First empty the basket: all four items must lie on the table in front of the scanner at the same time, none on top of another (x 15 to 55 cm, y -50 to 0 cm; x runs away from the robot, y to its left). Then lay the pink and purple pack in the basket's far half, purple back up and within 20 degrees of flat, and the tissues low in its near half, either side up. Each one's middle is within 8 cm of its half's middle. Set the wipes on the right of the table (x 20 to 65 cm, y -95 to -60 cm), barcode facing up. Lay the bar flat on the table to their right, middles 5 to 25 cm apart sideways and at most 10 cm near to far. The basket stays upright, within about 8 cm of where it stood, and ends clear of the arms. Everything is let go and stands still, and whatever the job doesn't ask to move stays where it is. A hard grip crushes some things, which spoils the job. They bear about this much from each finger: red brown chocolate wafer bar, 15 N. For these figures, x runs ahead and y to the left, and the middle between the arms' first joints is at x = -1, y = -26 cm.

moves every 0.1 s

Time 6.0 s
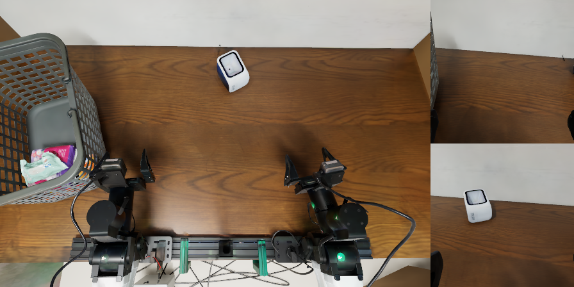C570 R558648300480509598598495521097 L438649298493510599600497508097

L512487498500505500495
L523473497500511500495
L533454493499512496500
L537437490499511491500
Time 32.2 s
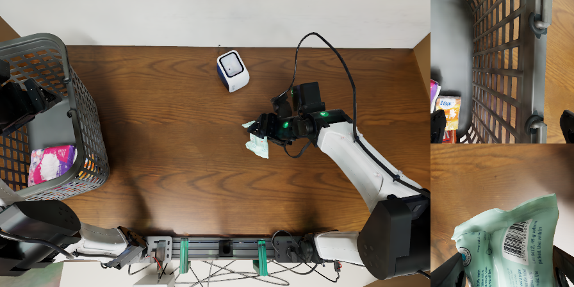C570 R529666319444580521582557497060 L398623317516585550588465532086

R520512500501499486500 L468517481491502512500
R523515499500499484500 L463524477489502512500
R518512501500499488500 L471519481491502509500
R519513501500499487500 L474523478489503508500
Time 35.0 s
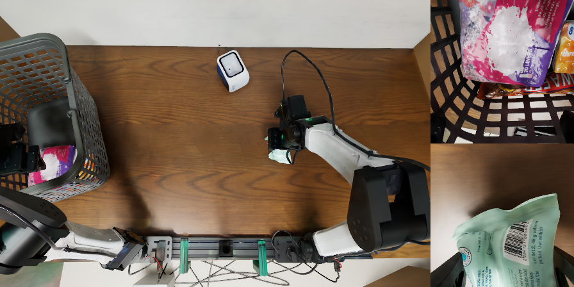C570 R553689319498598521600502501060 L373653287493600499598507520086

R502514487495499498500
R501512489496500499500
R500507494
R500503498
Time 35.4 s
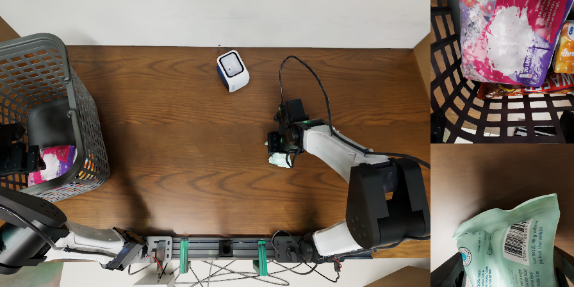C570 R553692316499598518600501501060 L373653287493600499598507520086

R500502498
R500501498
hold
hold
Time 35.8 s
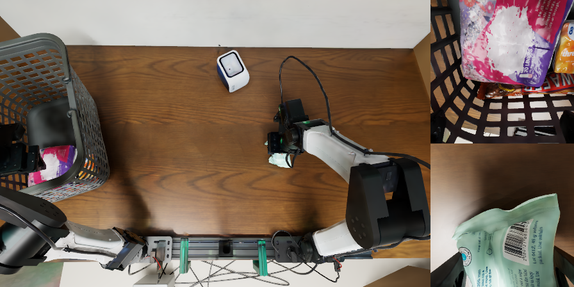C570 R553692316499598518600501502060 L373653287493600499598507520086

R500501499499500500532 L502511494496500499495
R500501499499500500532 L504522488491500497495
R500500499500500500517 L506532482487499496492
L506536480485499497492
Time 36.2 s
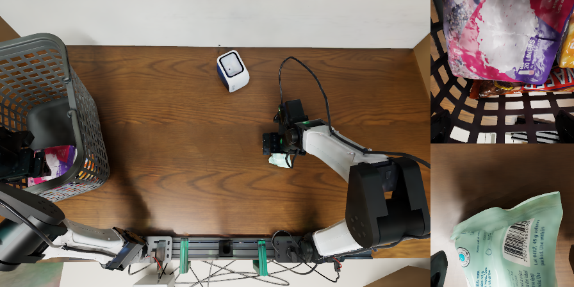C570 R553693316499599517600501502090 L375661283497599490598505520077

L505532481486499498492
R500498502 L505532483488499499492
R499498502 L504533485490499500492
R499498502 L504523490493499500492
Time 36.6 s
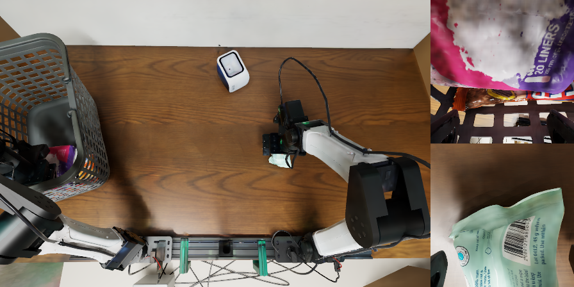C570 R553693316499599516600501502091 L376672278499598479598505519066

R500486500 L503518494496499501492
R500475497 L500517498499499502492
R503460498 L500514505502499502492
R504448505507500501500 L499511512504499501492
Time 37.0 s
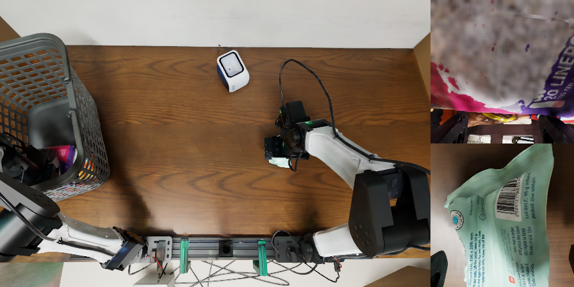C570 R554690310500599510600500502091 L376678276499597477598505519054

R503450511509500501500 L498508515505499501492
R508452510509500501500 L498509522507499500492
R514453506507500501500 L499511528509498499493
R515457507507500501500 L500511529509497498500
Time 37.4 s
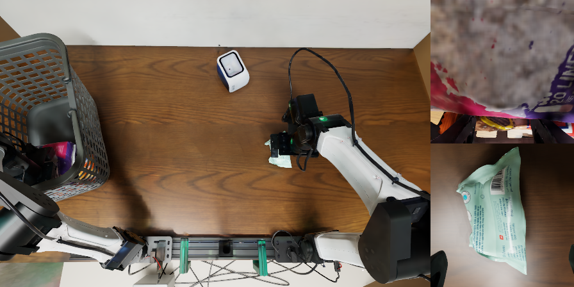C570 R556676309500599513600500502091 L374680280497598482598506520041

R514459509508500501500 L501511540511495498500
R513462508508499501500 L504506546512494497500
R510470507507499502500 L499498557515494500500
R505477509506499502500 L498495561515494501500
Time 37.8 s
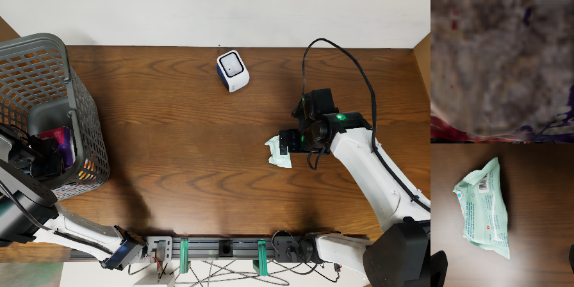C570 R560669309500599516600499502091 L375685290500599490597502524041

R502484508505499502500 L499494548511495501500
R501486508504500502500 L499493548510496502500
R501487508504500502500 L497493551510496503500
R501487508504501502500 L497492545510497503500
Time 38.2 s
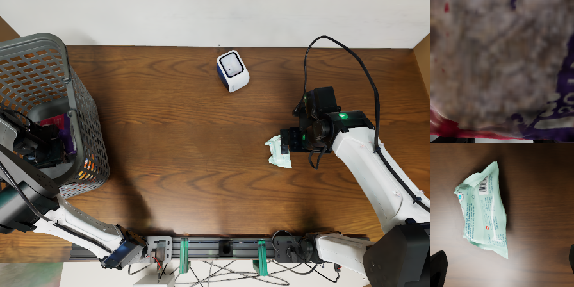C570 R560668310500599517600499502091 L374685300499600495596503527041

R501489506504500502500 L498492547510496502500
R500493503 L498492550510496502500
R500495501 L498492545509497502500
R499498501 L501492544509497502500
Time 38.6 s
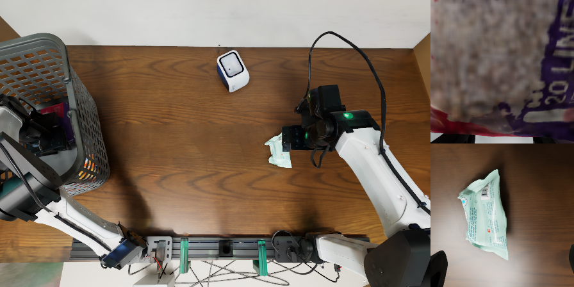C570 R560666311499598520600501502091 L373686311496600502595503530041

L500491545509497502500
L504481528508498502500
L510471508506499501500
L510470498505499500500
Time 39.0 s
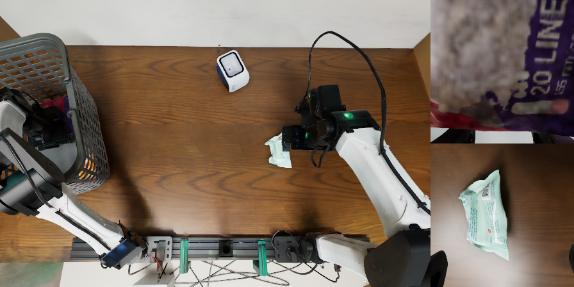C570 R560665311498598520600501502091 L373685317495600505595504531041

L516463489504500500500
L522461483503501498500
L526461477502502497500
L519467485503502498500
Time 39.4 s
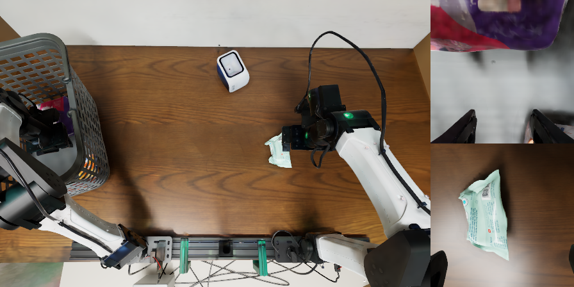C570 R560665311498598520600501502091 L378678311497600504595502531041

L521471484502503498500
L524474481501504496500
L526475479500504496500
L522475485502504497500
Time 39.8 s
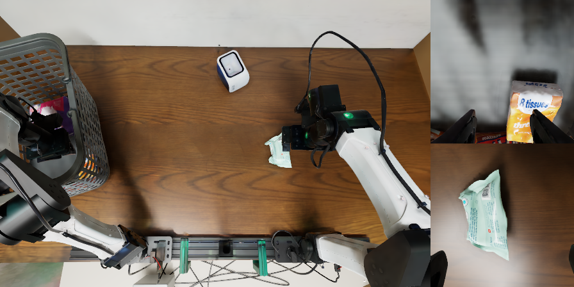C570 R560665311498598520600501502091 L386672303502600500596498528041

L516479491502503498500
L515482492502503498500
L515484493502502498500
L515484493502502498500
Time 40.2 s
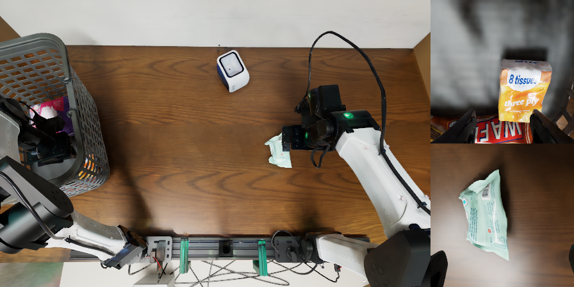C570 R560665311498598520600501502091 L389670300504600499596496526041

L513483495503502499500
L512484496503502499500
L512485496503502499500
L512485496502502498500
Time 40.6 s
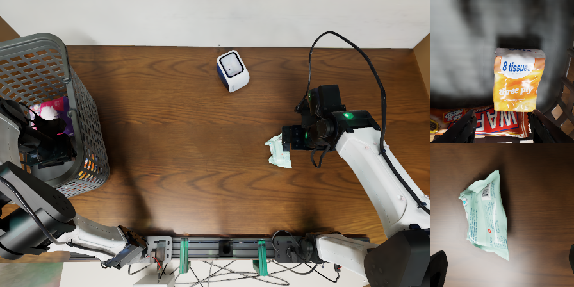C570 R560665311498598520600501502091 L391668298505600498597496526041

L512485496502502498500
L510486499503502499500
L508487501504501500500
L507488501503501500500
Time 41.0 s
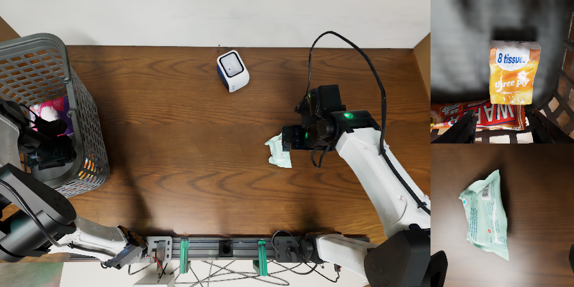C570 R560665311498598520600501502091 L392667296506600497597495525041

L507489501503501500500
L506489502503501500500
L506489502503501500500
L505491502503501500500
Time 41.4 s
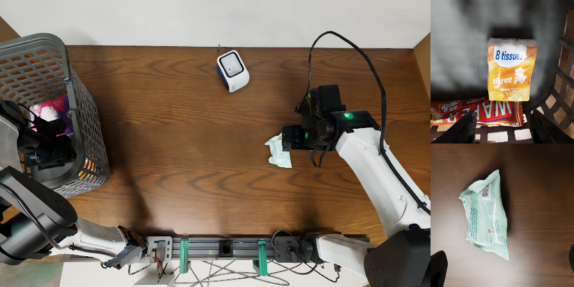C570 R560665311498598520600501502091 L393666296506600499597494525041

L503494501
L502497501
hold
hold
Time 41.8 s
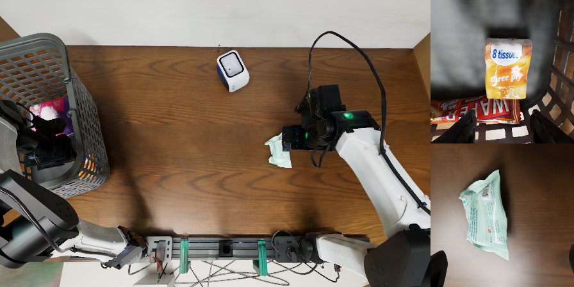C570 R560665311498598520600501502091 L394665296506600500597494525041

hold
hold
L503512500500500500530
L505524500500500500530
L507534500500501500514
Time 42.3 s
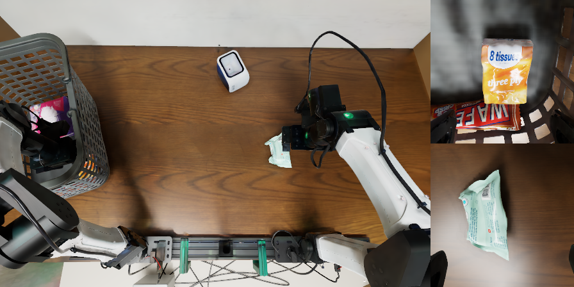C570 R560665311498598520600501502091 L395669296507600500597494524070

L507535500
L506529499
L505526499
L503524500
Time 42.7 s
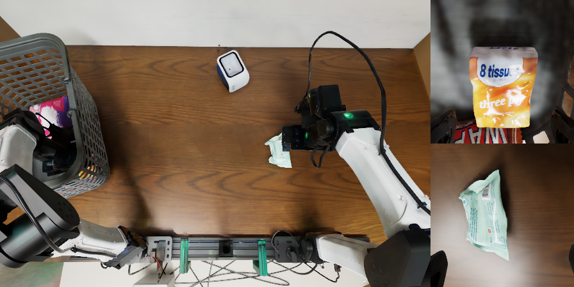C570 R560665311498598520600501502091 L396677296505600501597494522070

L503523500
L503521499497498498500
L503520499497498498500
L502519500498498498500
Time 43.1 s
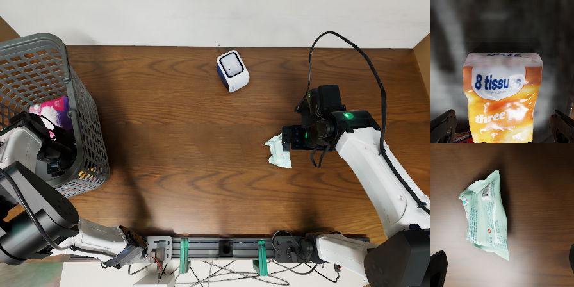C570 R560665311498598520600501502091 L396681296505600501597494522070

L502519500498498499500
L503519499498498499500
L503519498497498498500
L503517498497499498500
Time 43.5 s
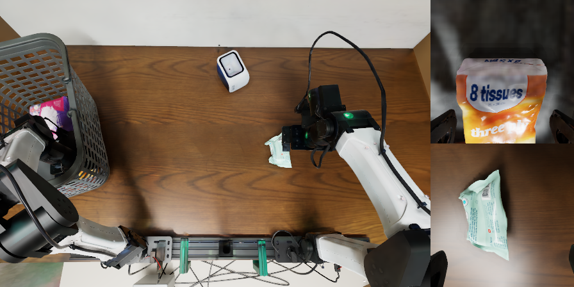C570 R560665311498598520600501502091 L397684296505600502597494522070

L502515499497499498500
L501512499498498499500
L501511499
L501510499
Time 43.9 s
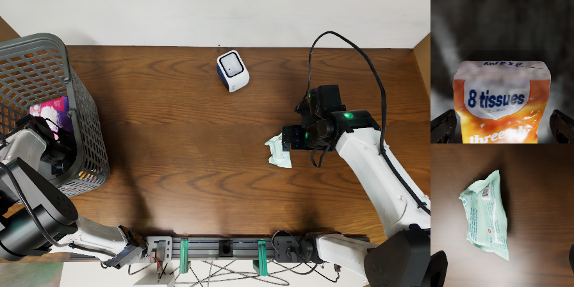C570 R560665311498598520600501502091 L397685296506600501597494522070

L501510499
L501508499
L501505499
L500502500
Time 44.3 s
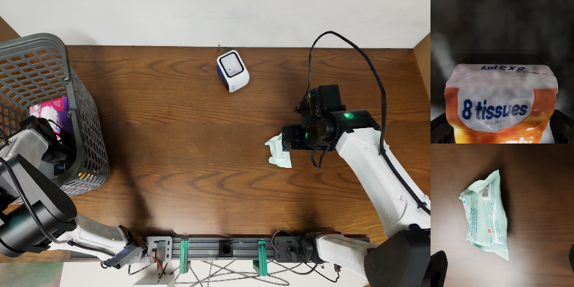C570 R560665311498598520600501502091 L397687296507600500597494524070

hold
hold
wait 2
L500500500500501500495
L500500500500501500495
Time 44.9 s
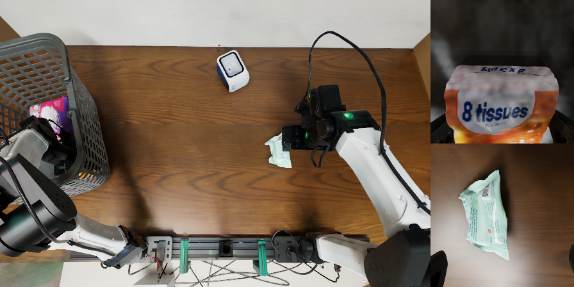C570 R560665311498598520600501502091 L397687296507600500597494524067

L500500500500501500494
L500500500500500500494
L500500500500500500494
L500500500500500500494
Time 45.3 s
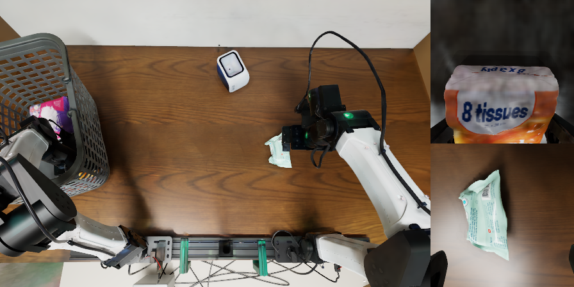C570 R560665311498598520600501502091 L397687296507600500597494524059

L500500500500500500494
L500500500500500500494
L500500500500500500494
L500500500500500500494
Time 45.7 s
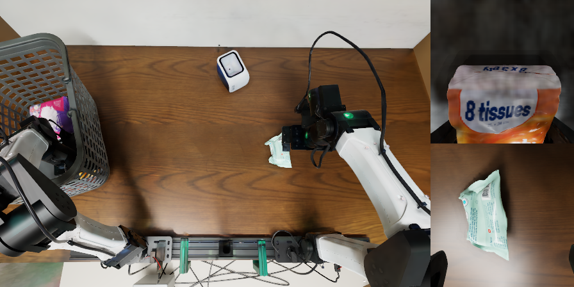C570 R560665311498598520600501502091 L397687296507600500597494524052

L500500500500500500494
L500500500500500500495
L500500500500500500507
hold
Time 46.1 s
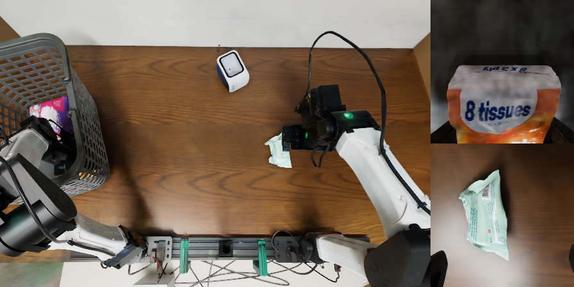C570 R560665311498598520600501502091 L397687296507600500597494524052

hold
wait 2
L495483501
L490466502
L486444507505502504500
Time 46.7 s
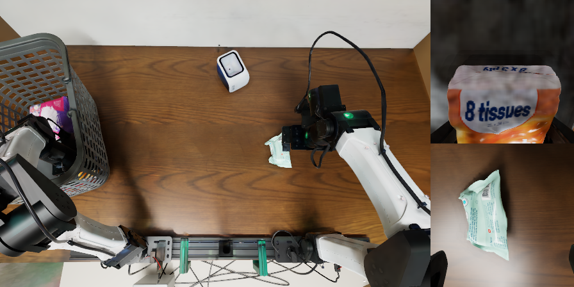C570 R560665311498598520600501502091 L398683295509599496597492524052

L483429512511503510500
L486418510515503513500
L489412508517503516500
L493413505517504516500
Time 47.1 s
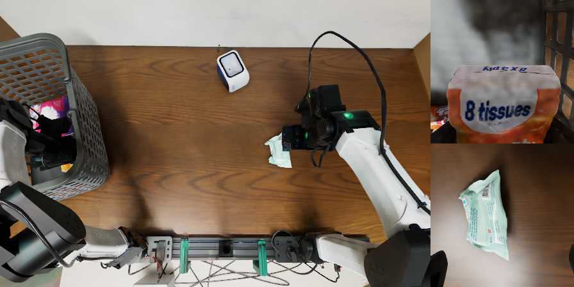C570 R560665311498598520600501502091 L396664297502600506598497521052

L497415502516504515500
L501416502516505514500
L506416502517505514500
L516419504517507514500
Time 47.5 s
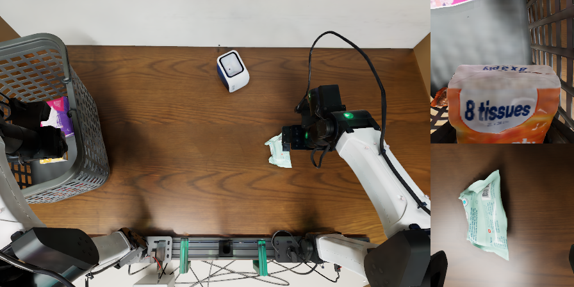C570 R560665311498598520600501502091 L398637297490597522598507517052

L524421504517507514500
L530436504515507511500
L533451502513506508500
L535462501511504506500
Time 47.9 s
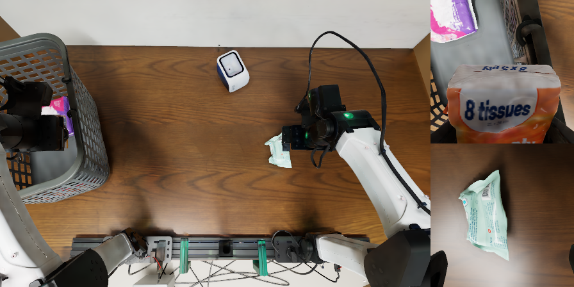C570 R560665311498598520600501502091 L409621300485592536599514506052

L524471499508501505500
L526478497507501503500
L531484496505501502500
L539487495505503501500
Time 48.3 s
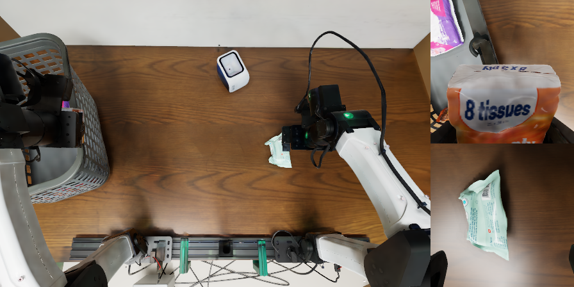C570 R560665311498598520600501502091 L421617302486590541599515499052

L528490493504500500500
L525500490501500499500
L528510490498500499500
L534516490496502498500
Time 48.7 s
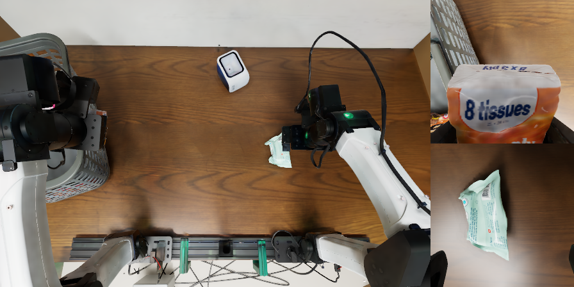C570 R560665311498598520600501502091 L432619301491591541599514493052

L523510491
L519512491498499499500
L521516492497500499500
L526521492496502498500
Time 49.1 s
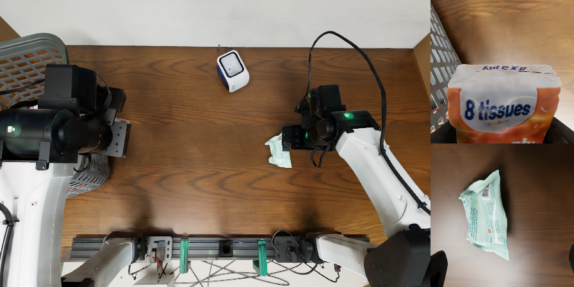C570 R560665311498598520600501502091 L442626300495594535599511487052

L518515494
L516518493498500498500
L517522493497500498500
L521528491495502498500
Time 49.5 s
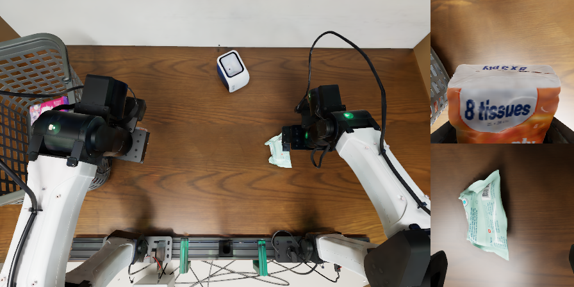C570 R560665311498598520600501502091 L449635298497596529598508482052

L515519493497500498500
L515520494497500498500
L517525495496501498500
L521532492494502498500
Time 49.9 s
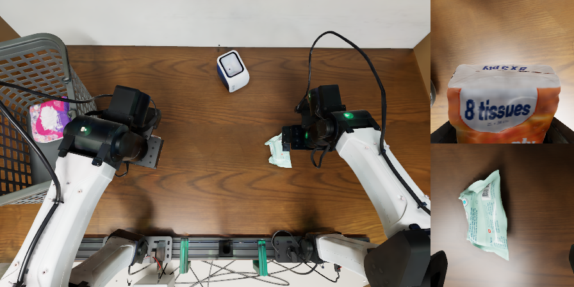C570 R560665311498598520600501502091 L454642297499597525597507479052

L515524493494501498500
L516525494494500497500
L518527496494501497500
L522534493492502497500
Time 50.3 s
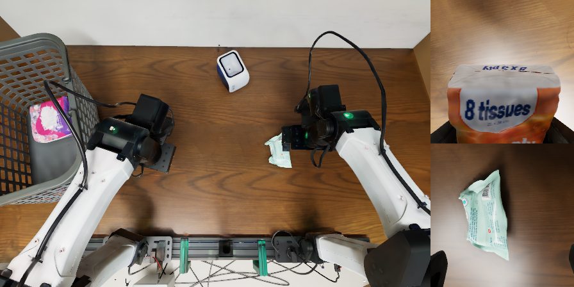C570 R560665311498598520600501502091 L461654295501599517597504474052

L517525493494501498500
L517525493494501498500
L518527495494501497500
L521534493492502498500
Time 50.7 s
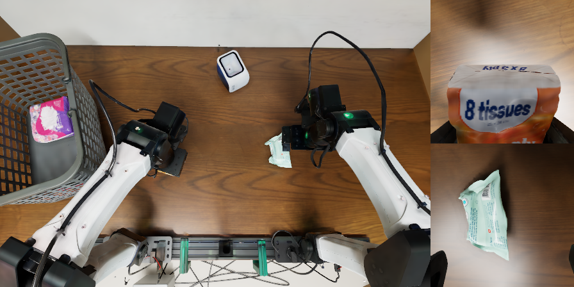C570 R560665311498598520600501502091 L467664294502599510595501470052

L515526492493501498500
L515525492494501498500
L517528493494501498500
L519534490492501499500
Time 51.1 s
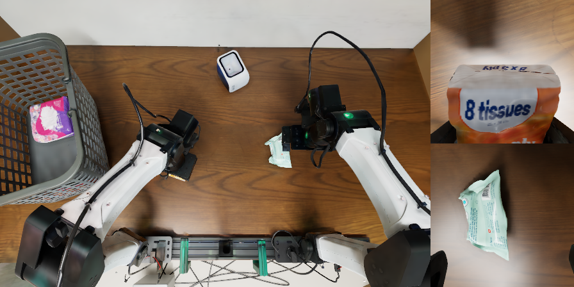C570 R560665311498598520600501502091 L473675292503600503594498467052

L514526490493500499500
L509523492495499499500
L506521496498499498500
L504522495
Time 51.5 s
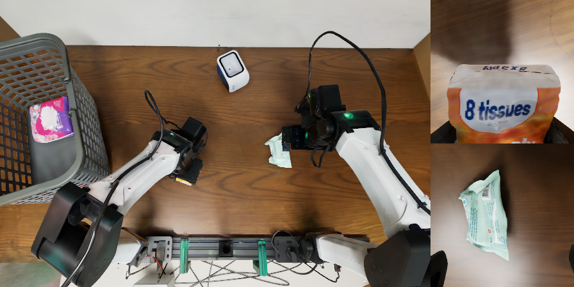C570 R560665311498598520600501502091 L476684291504600499594496466052

L503519494497499499500
L503512496
L502509497
L501508498
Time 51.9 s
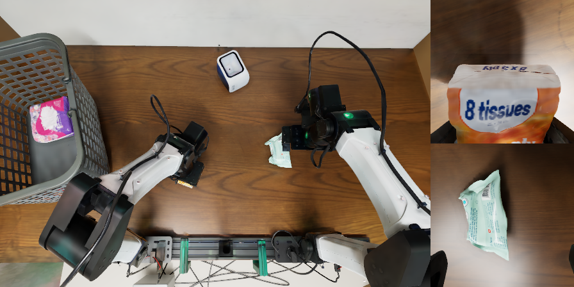C570 R560665311498598520600501502091 L476689290504600497594495466052

L501509498
L500509497
L500508497
L500508498
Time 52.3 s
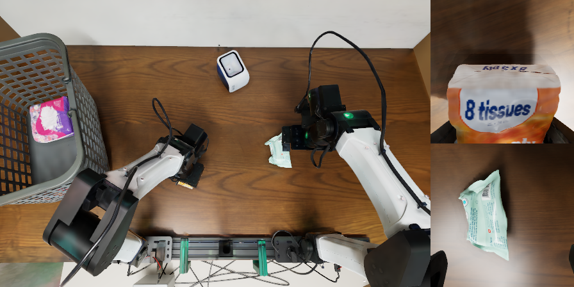C570 R560665311498598520600501502091 L476692290504600497594495466052

L501506498
L501503498
hold
hold
hold
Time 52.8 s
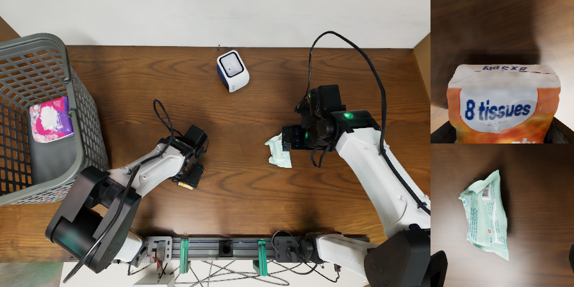C570 R560665311498598520600501502091 L476693290504600497594495466052

L501499499500500500519
L501499499500500500519
L500499500500500500511
hold
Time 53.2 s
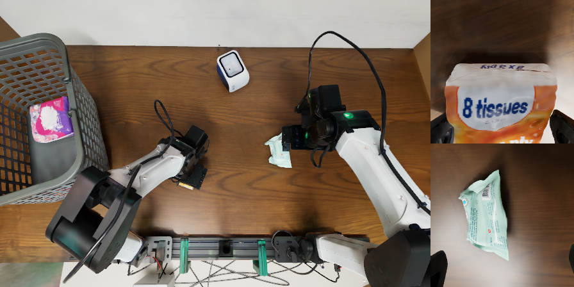C570 R560665311498598520600501502091 L477693289504600497594495466070

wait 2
L499482501
L498465502
L494445514505493498500
L493432530513486494500
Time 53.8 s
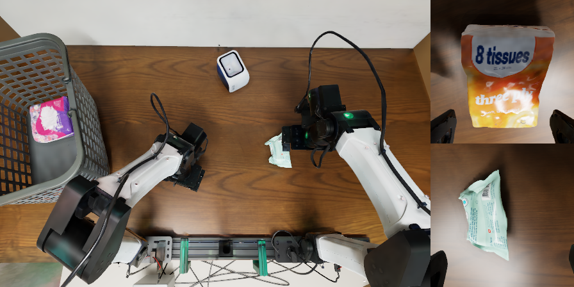C570 R560665311498598520600501502091 L474684287502600493595496469071

L486432532515480494500
L479437528514477496500
L476441523514476497500
L474441522514475497500
